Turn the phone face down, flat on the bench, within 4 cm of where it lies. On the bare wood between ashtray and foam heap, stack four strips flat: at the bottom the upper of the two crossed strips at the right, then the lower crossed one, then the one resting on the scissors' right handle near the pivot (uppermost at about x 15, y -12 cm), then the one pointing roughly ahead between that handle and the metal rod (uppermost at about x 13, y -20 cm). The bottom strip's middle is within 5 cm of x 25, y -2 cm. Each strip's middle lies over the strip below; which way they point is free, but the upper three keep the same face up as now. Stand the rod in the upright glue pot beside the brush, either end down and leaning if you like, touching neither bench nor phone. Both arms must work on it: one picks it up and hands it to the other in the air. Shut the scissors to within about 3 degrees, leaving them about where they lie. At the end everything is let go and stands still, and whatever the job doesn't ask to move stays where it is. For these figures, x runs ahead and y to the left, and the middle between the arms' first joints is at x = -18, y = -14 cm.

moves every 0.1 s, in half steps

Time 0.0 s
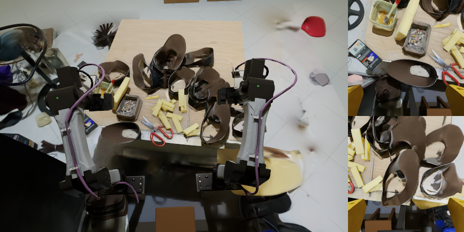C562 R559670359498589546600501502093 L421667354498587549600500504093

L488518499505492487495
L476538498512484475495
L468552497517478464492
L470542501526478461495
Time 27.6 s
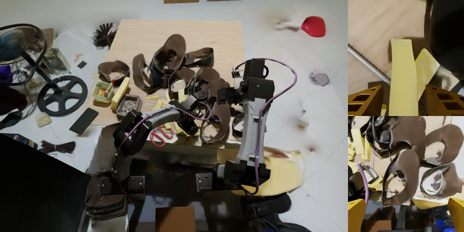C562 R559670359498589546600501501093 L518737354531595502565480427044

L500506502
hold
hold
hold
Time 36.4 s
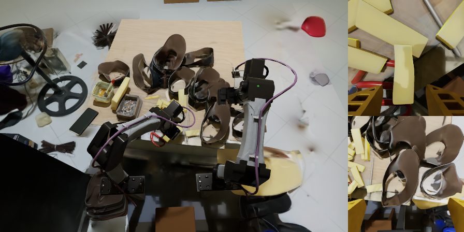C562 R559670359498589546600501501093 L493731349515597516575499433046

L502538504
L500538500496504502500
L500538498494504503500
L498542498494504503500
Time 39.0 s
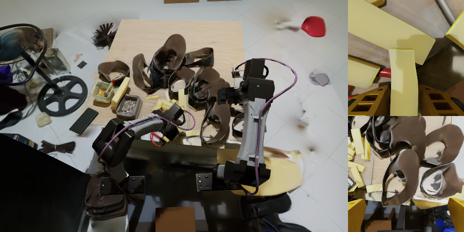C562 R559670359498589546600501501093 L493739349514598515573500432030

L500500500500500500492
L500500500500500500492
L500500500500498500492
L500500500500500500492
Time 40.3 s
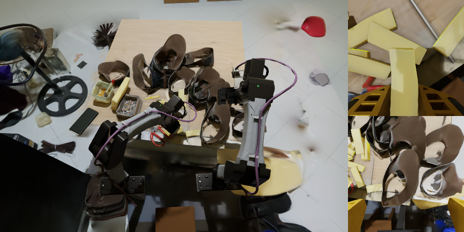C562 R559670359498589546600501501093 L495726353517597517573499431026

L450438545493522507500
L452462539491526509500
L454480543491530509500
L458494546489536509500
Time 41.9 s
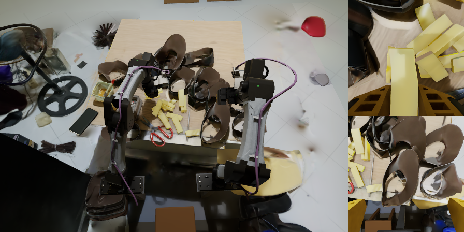C562 R559670359498589546600501501093 L469718401516598510534504406026

L480518498484522504500
L483524486484516502500
L486528483486512501500
L489526487488508499500
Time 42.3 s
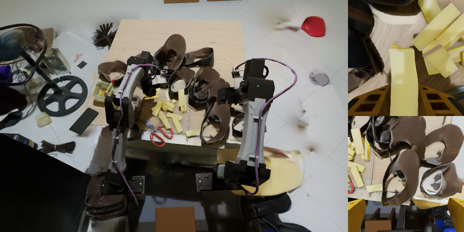C562 R559670359498589546600501501093 L467720402516599507528503404026

L491526489488506499500
L491530491488506499500
L493532491488506501500
L493530495490506501500
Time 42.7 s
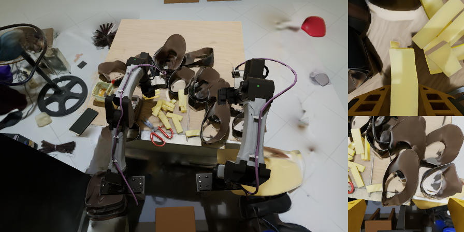C562 R559670359498589546600501501093 L466723403515599506527501404026

L495522494492504499500
L495514494494504499500
L495510494494502499500
L497510494494502499500
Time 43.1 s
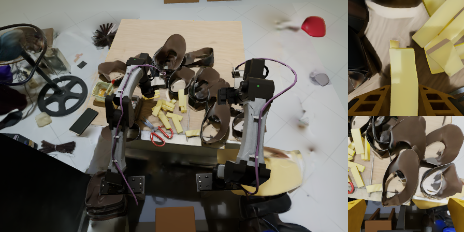C562 R559670359498589546600501501093 L465724403515599504526500403026

L499510494494502499500
L501510492494502499500
L499508494
L499504494
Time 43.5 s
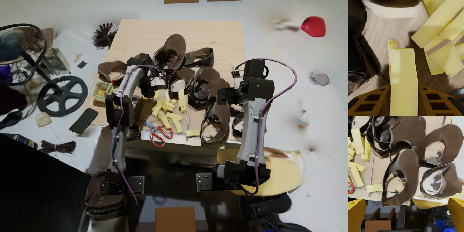C562 R559670359498589546600501501093 L465725402516599503526499403026

L499502494
L499498494
L499496494
L499496494
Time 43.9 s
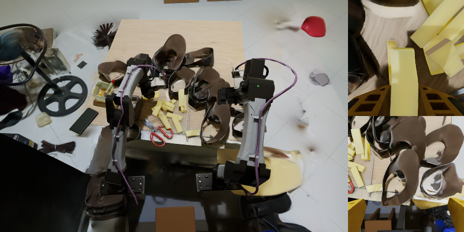C562 R559670359498589546600501501093 L465726402516599502525498403026

L500498496
hold
hold
hold
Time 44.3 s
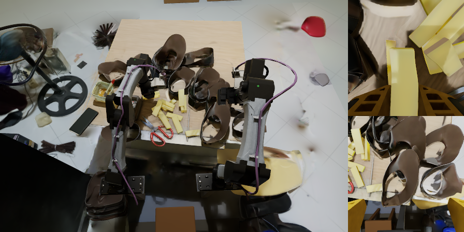C562 R559670359498589546600501501093 L465726402516599502525497403026

hold
L498522496500504500500
L495540494502506500500
L493554493502508500500
L494532503506506499500
L500510518514504497500
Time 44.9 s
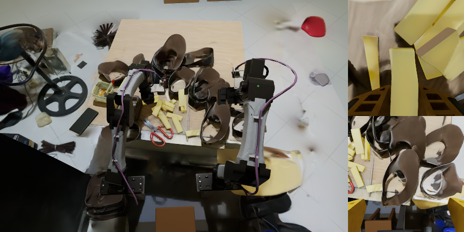C562 R559670359498589546600501501093 L464735398515599494523491403026

L502504522516502496500
L502512516514502497500
L501510512512500497500
L501502514512500497500
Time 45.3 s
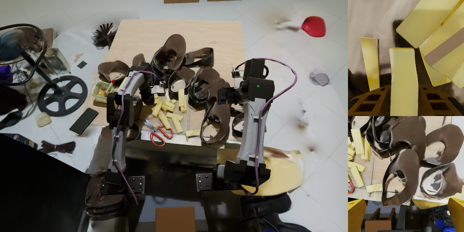C562 R559670359498589546600501501093 L464738398515599496522493403026

L502498516512500497500
L501500514512500499500
L501506512510500499500
L501504508508500499500
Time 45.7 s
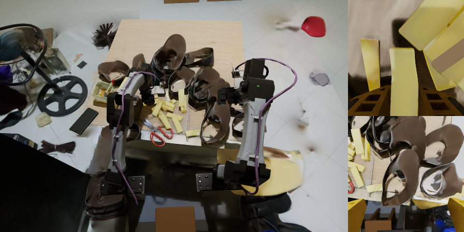C562 R559670359498589546600501501093 L464740399516599497522494403026

L501498510510500499500
L501496510508500499500
L501496508508500499500
L501492508508500499500
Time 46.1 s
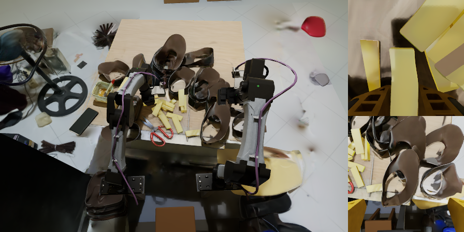C562 R559670359498589546600501501093 L464741399516599498522494403026

L501492508508500499500
L501490508508500499500
L501486508508500499500
L501486506506500499500
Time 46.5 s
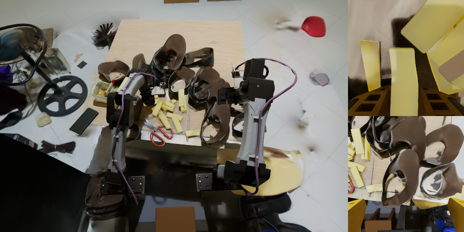C562 R559670359498589546600501501093 L464741400516599499522496402026

L501486506
L500488504
L500490502
L500494500
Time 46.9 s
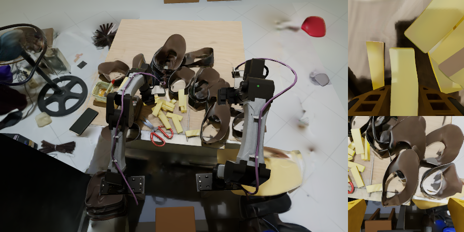C562 R559670359498589546600501501093 L464740400516599501522497402026

hold
hold
hold
hold
L500500498500500500514
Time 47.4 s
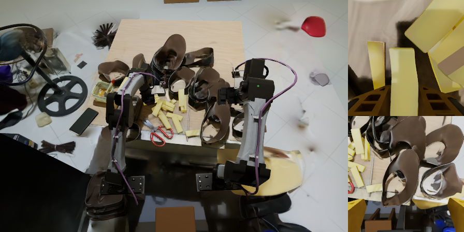C562 R559670359498589546600501501093 L464740400516599501522498402028

L500500500500500500510
L500500500500500500506
hold
hold
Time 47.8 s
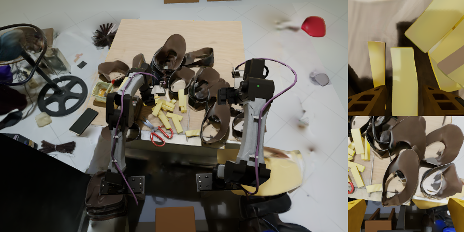C562 R559670359498589546600501501093 L464740400516599501522498402037

hold
L500486498
L500472498
L500432498
L500394496
L512382483
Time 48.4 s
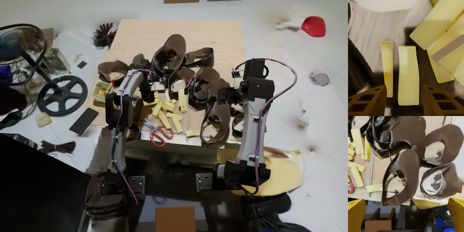C562 R559670359498589546600501501093 L464731402517598504522501402037

L524394459
L542438432490500499500
L561474424490500499500
L573500421490498497500
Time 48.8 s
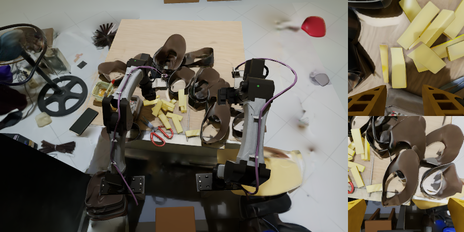C562 R559670359498589546600501501093 L470719394517598504519501402037

L577512426492498497500
L577514442499494494500
L576510450503492492500
L557506470503492492500
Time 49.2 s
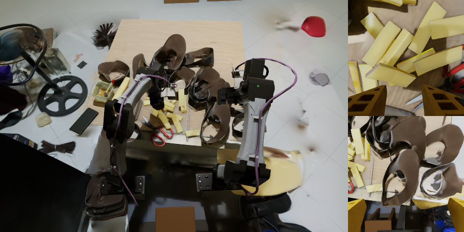C562 R559670359498589546600501501093 L480720382517599500517497402037

L562502474505492491506
L565506468503492492506
L574510453501492492500
L563506462501494494500
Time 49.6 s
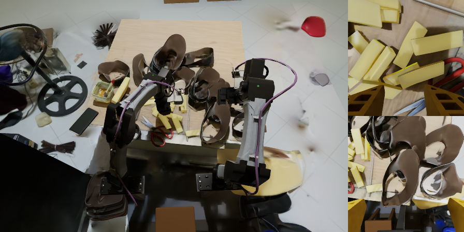C562 R559670359498589546600501501093 L489721375519598502517498402042

L563506464503494492500
L563506464503492492500
L572510453501492492500
L561506464501494494500
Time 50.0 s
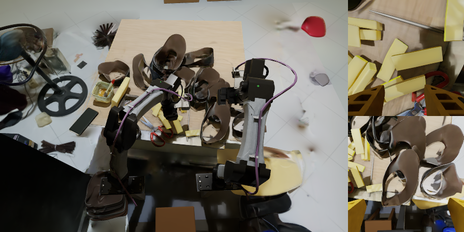C562 R559670359498589546600501501093 L497721368521598502517499401042

L565506464501494494505
L563508462503492494505
L566510455501492494500
L557506464503492494500
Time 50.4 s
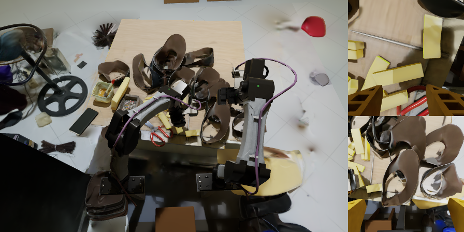C562 R559670359498589546600501501093 L507722360523597502516498401046

L552504473504492496500
L540506480504490496500
L536506482504490498500
L534508483504492498500
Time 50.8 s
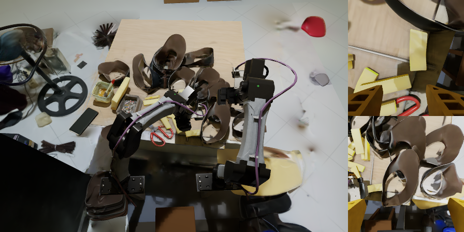C562 R559670359498589546600501501093 L513722355524597503517498401046

L531506487504494498500
L523506492504494498500
L520506494504492498500
L520506494504494500500
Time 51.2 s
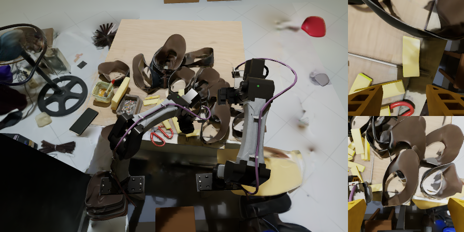C562 R559670359498589546600501501093 L516722352525597503517498401046

L522506494504494500500
L522504494504494500500
L518504498504494498500
L512504503504494498500
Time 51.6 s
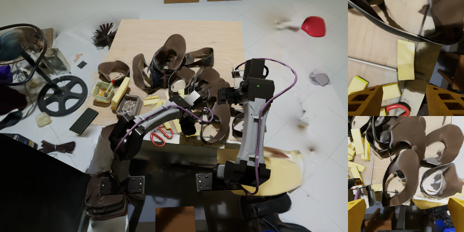C562 R559670359498589546600501501093 L517722351525597503517499401046

L511506505504494500500
L509506505504494500500
L509506505
L509506505
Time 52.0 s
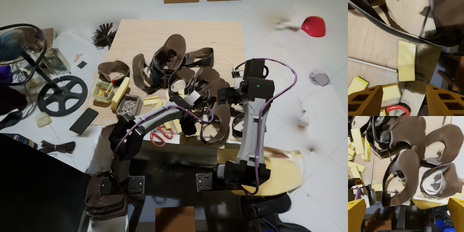C562 R559670359498589546600501501093 L518722351526597504518499402046

L506506503
L504506502
L500504502
hold
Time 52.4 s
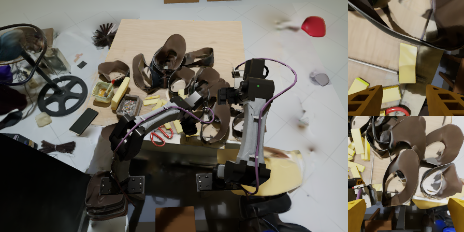C562 R559670359498589546600501501093 L519723351526596506520501402046

hold
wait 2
L510530499
L518552500
L522564500
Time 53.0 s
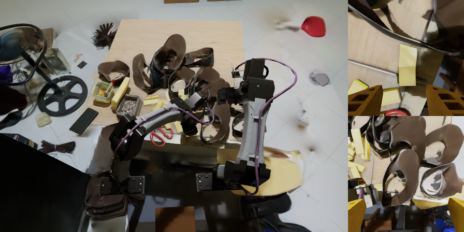C562 R559670359498589546600501501093 L520725351527596507520501402046

L520570502
L514572503
L508564503
L508556503
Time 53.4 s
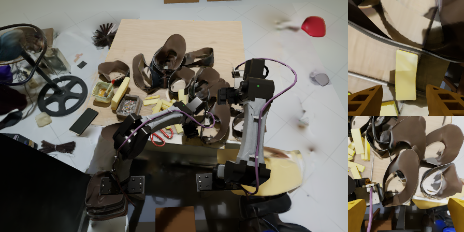C562 R559670359498589546600501501093 L521732351527596506520501402046

L508548503
L506542501
L504542500
L502542500
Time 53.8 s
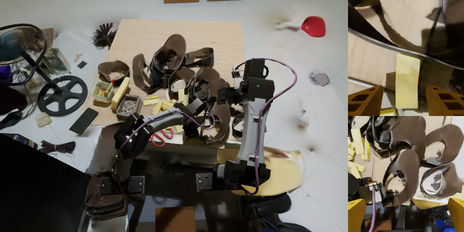C562 R559670359498589546600501501093 L522734351528596507520502402046

L500546498496502504500
L498548498494502505500
L498542496494502505500
L500536498496502504500
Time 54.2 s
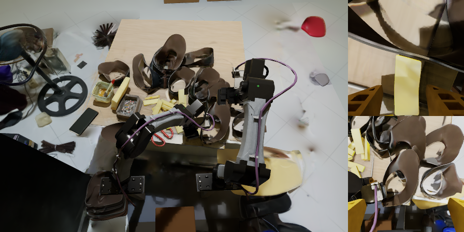C562 R559670359498589546600501501093 L522737351528596507520502402046

L500530498496502504500
L500528496496502504500
L498528496494502505500
L498528496494502505500
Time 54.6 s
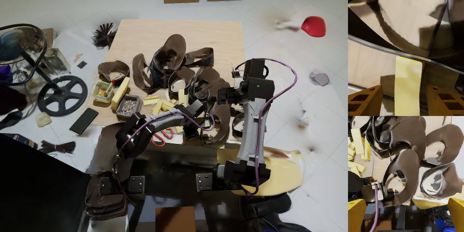C562 R559670359498589546600501501093 L522737352528596507520502402046

L498526496496502504500
L500514498
L502504500
L502500500
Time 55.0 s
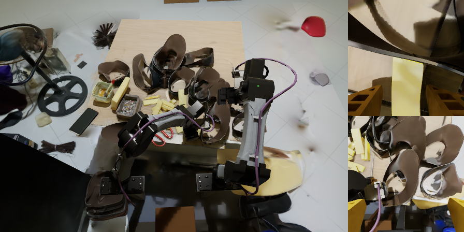C562 R559670359498589546600501501093 L522741351526596506520501402046

hold
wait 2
L500500498498500500495
L500500498498500500495
L500500498498500500492
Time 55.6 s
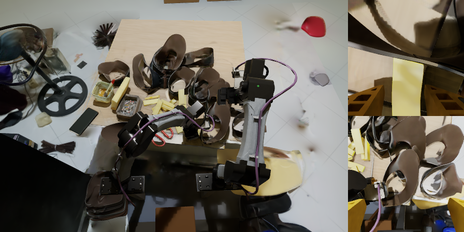C562 R559670359498589546600501501093 L522741351526596506520501402041

L500500498500500500492
L500500498500500500492
L500500498498500500492
L500500498498500500492
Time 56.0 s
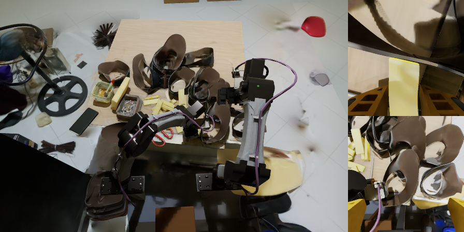C562 R559670359498589546600501501093 L522741351526596506520501402030

L500500498500500500492
L500500498500500500492
L500500498500500500492
L500500498500500500495
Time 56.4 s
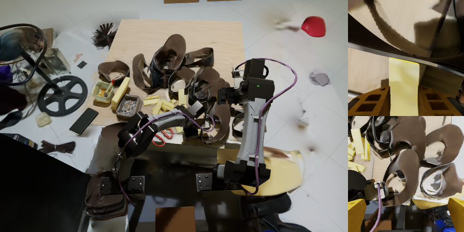C562 R559670359498589546600501501093 L522741351526596506520501402025

L500500498500500500495
L492488497500500500506
L484476498
L484442498
